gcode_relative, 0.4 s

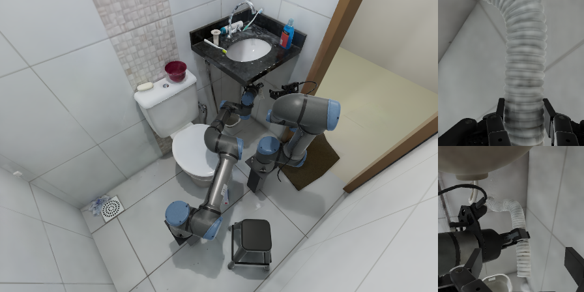R 252 -613 680, 93 -25 -29, -25 -97 0, 87. L 463 -685 530, 46 -81 -36, -50 -57 65, 41. Camera -337 315 1570, 44 -34 -83, -62 -78 -1

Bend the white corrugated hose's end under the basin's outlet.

T2 G91 G1 X1.5 Y0.0 Z0.0 A0.0 B0.0 C0.0 S0.1
